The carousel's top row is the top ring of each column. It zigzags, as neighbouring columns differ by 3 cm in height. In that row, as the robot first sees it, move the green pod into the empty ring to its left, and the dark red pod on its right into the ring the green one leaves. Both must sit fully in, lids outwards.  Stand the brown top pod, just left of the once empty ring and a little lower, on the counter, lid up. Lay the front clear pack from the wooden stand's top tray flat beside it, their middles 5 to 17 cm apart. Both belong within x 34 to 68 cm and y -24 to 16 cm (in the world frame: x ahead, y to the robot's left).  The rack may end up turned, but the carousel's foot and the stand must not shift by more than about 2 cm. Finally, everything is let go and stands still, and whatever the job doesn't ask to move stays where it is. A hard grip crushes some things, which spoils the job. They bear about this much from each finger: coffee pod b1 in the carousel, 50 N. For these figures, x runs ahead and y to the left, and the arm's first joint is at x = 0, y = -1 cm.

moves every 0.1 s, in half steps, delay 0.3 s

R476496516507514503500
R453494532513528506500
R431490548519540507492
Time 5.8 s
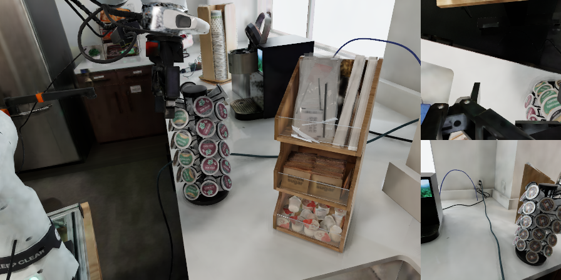C528 R468561384487595472461521589088e376472343

R415484550521544507492
R410480555521548505490
R409480561519548503500
R430484544512536502500
R437488551508534499500
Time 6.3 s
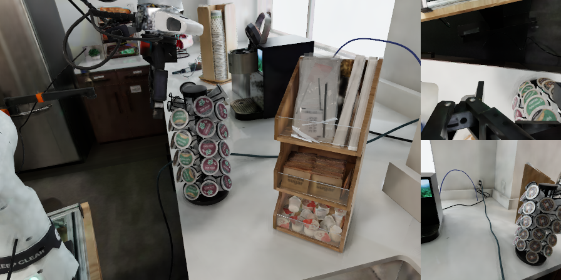C528 R461561392480597484477511597080e373473342

R443492560507538495500
R452494556505534495500
R463498569504534489492
R472500577502536486492
R478502577502534486495
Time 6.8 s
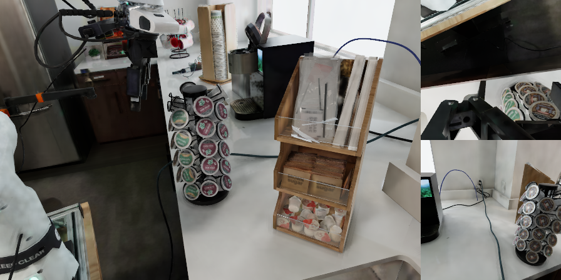C528 R450558403478597496500504600075e366476340

R479502582499534482500
R484504588498536478500
R486502573499530482500
R496502565496526474495
R510500559493524467495
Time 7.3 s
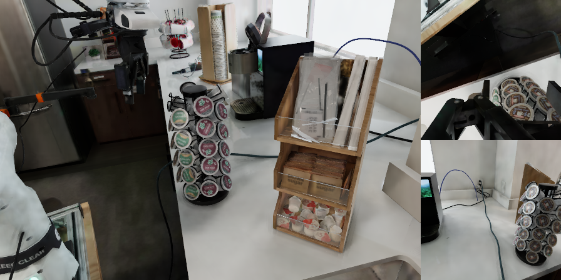C528 R446559416487599500520503598068e362477341

R522502551489520459500
R531502542484516454500
R539502530482514450500
R544500523482512450500
R536496512486508464500
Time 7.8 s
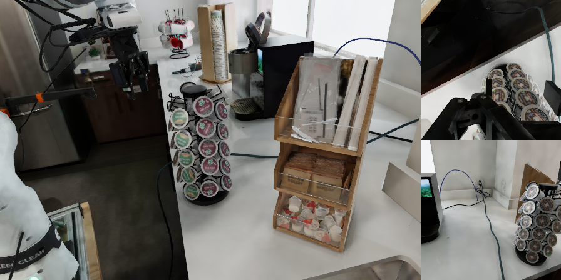C528 R446561429505600497533501594063e359478344

R534496509487506468500
R535494506489506467500
R535494506489506467500
R527494504492504475500
R525494502492504477500
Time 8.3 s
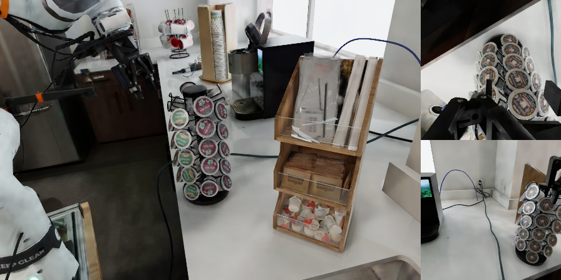C528 R451563433529595487538501593063e356480350

R525494502492504477500
R527496504490504475500
R527498504490504473500
R525496502492504477500
R518492501495502485500
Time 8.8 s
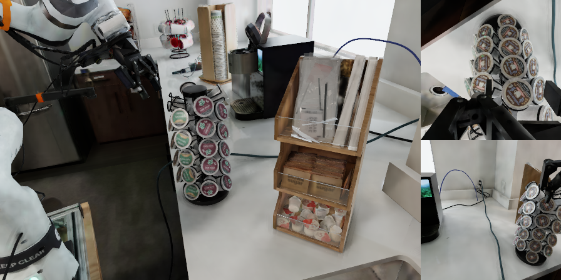C528 R454563434542589481539501592063e353481353

R514490500496502490500
R512490498499502492500
R512492498499502494500
R510492498499502494500
R508494499
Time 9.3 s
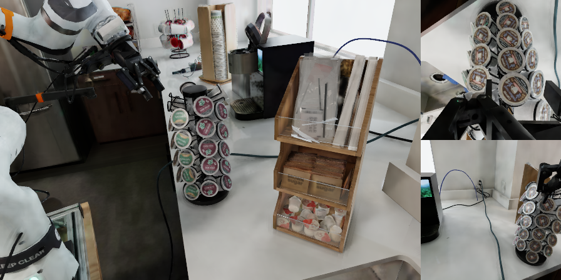C528 R456564435549584478539501592063e352482356

R504494499
R502496502
hold
hold
hold
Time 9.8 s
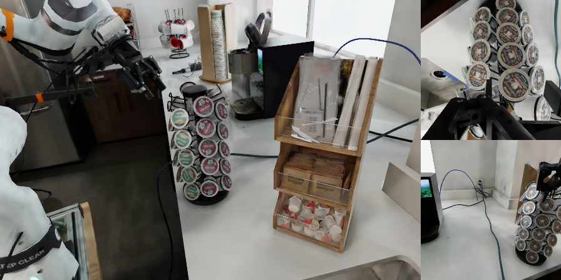C528 R458563434551583477540500592063e351483357

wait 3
R512518500
R522530498500502502500
R528540497
R528544497501504504500
R524542496
R519536495
R515530495
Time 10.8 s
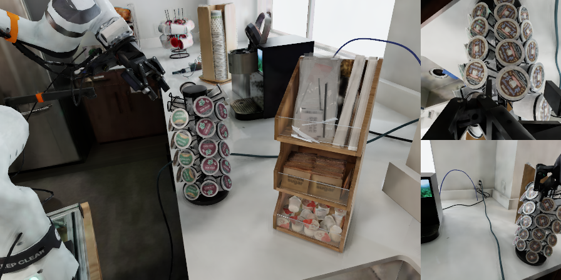C528 R461565434552582477541500591063e351483359

R511528494
R507524495
R507524495
R509524494
R509522494
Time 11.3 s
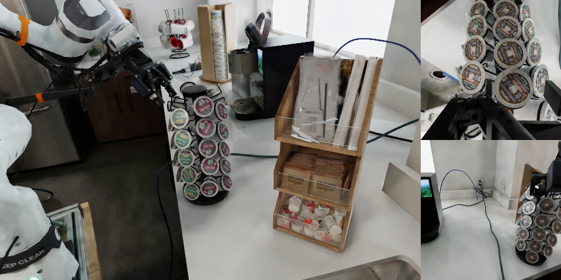C528 R465569433551583476542500591063e355481362

R505520495
R501516496
R498514498
R498514498
R498514498
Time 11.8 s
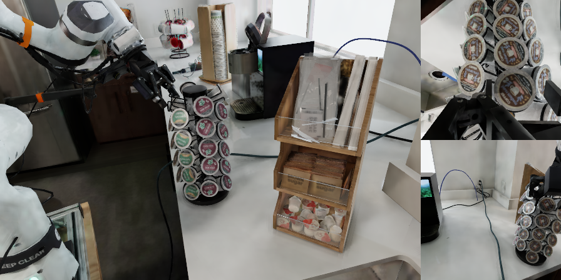C528 R466570433551583476542500591063e356481363

R498512498
R498508498
R498504500
hold
hold
hold
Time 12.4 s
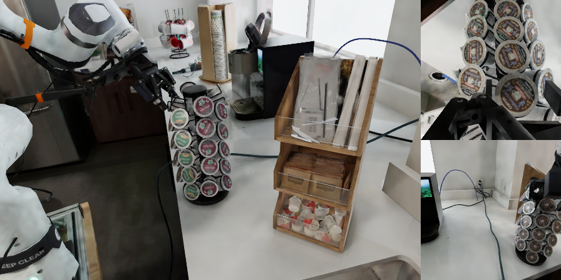C528 R466572432550583476542500591063e357481363

hold
R498498500500500500478
R498498500500500500478
R500498498500500500481
R500498498500500500491
R502498498500500500493
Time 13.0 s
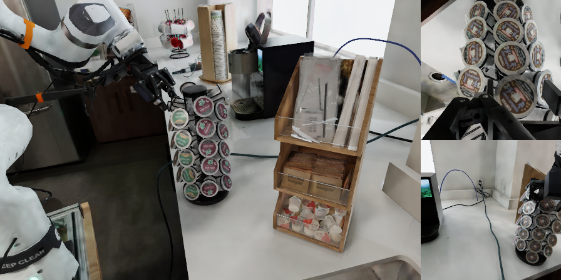C528 R466572433550583476542500591055e357480363

R502498498498500500494
R502498498498500500494
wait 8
R492494503
R485490507
R472482515
R459476523
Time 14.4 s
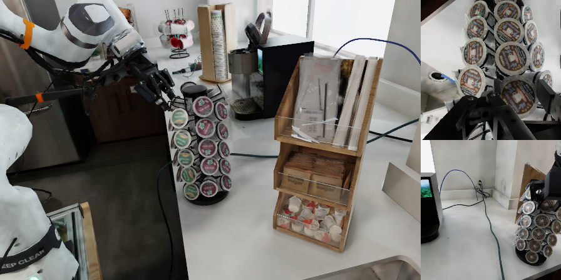C528 R466572433551583476542500591047e357480363

R446470531
R439466536
R431464538
R428464540
R420468519514510510490
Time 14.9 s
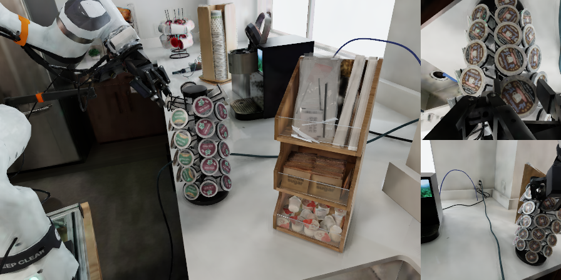C528 R462569435550583475541502591047e356481362

R415472500524518520490
R419474475531522529490
R424472458536524535490
R443480434536522535490
R456488418533518531490
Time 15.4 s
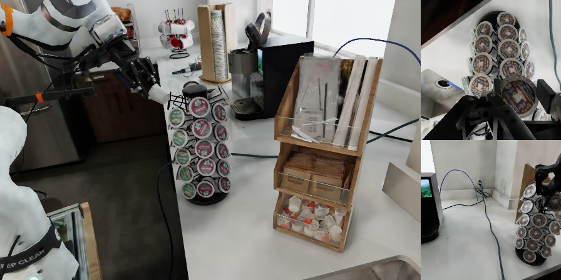C528 R451564439544587478545500589047e354481356

R469494420529514526490
R474498417528512522490
R478500414528512522490
R479498408528512522490
R481498434523508515490
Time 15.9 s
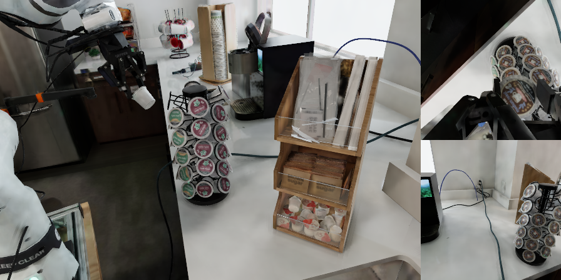C528 R444560427523597489559495581047e350483344

R488502437525508514490
R492506437525510516490
R498510423528512520490
R497508442523508517490
R509514444523508515490
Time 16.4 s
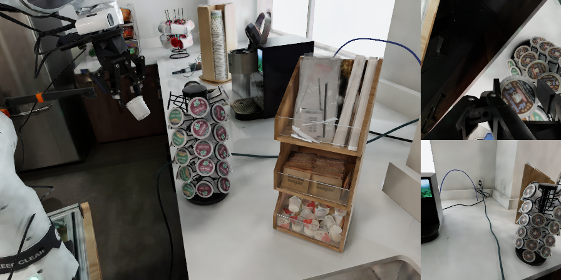C528 R445560411510599499566494575047e345488335

R518518446523508515490
R529524439525510516490
R523520454520508513490
R531522456520508511490
R540528457518506511490
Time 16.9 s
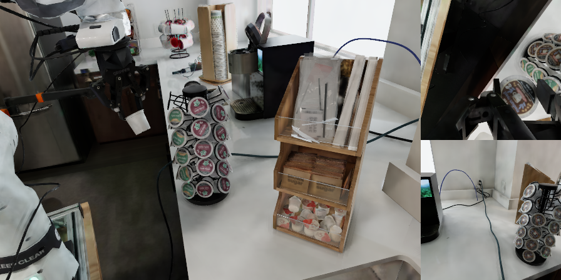C528 R448562397499600509572494569047e344490332

R551534451518508513490
R547528464516506510490
R557534464515506508490
R565538463513506506490
R574542458513508508490
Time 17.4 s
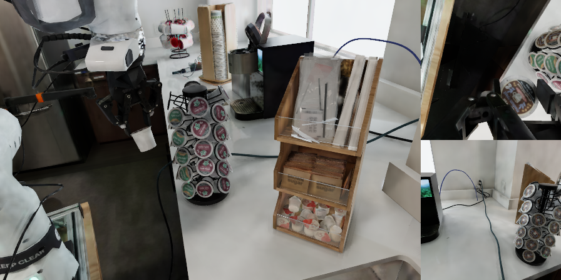C528 R452566387492598518576495565047e345488334

R564532467511506506490
R570534470511506506490
R576538471511504506490
R586544468511506506490
R573536476509504505490
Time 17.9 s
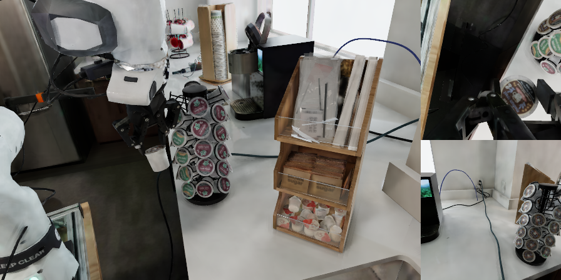C528 R461574377485595527580496560046e357480337

R578540479509504505490
R583542485511504504490
R591548485513506504490
R578538491511506502490
R582544491511506502490
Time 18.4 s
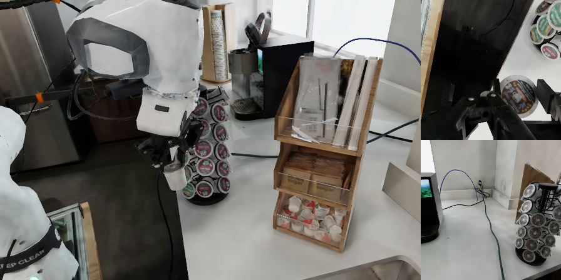C528 R470581371480593530582498558046e372474340

R586546494511506502490
R594550491512506502490
R580540495510506500490
R584546494510506500490
R588548494510506500490
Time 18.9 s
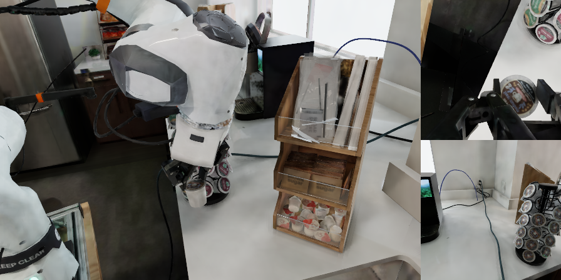C528 R482591366477591535583500555046e393471343

R596552491512506500490
R582542493510506498490
R584548492510506500490
R584550494510506500490
R590554493511506502490
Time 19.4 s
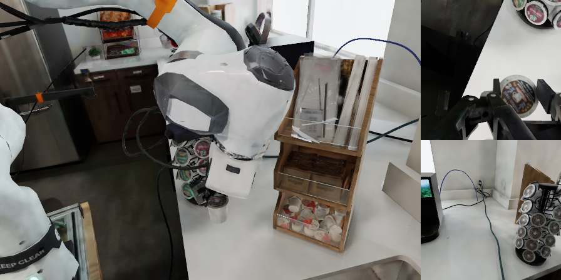C528 R493600362474588539585502553046e411472346

R574540496510506500490
R571548499511504502490
R565552504510504500490
R564552506512504500490
R554542509510504500490
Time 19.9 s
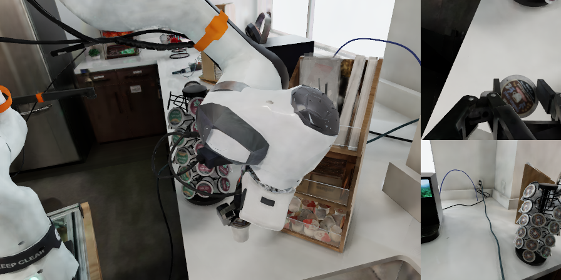C528 R504610358473587541586503551046e429478348

R546538511510502498490
R541530516510502498490
R538524520510502496490
R534518521510504496490
R532514521509504494490
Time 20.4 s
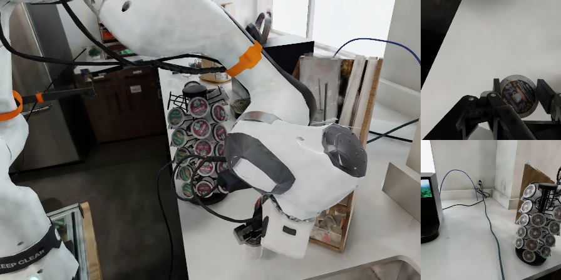C528 R510621355471586543586504550046e441485350

R530510520509504494490
R530508520507504495490
R530508520507504495490
R530510521507504493490
R530506521507504493490
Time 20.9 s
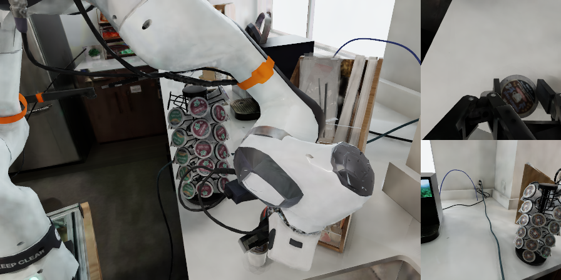C528 R512626355470585543586505550046e446489350

R528500520507504493490
R527496518507504493490
R527492518507504493490
R525492518507504493490
R526490520507504493490
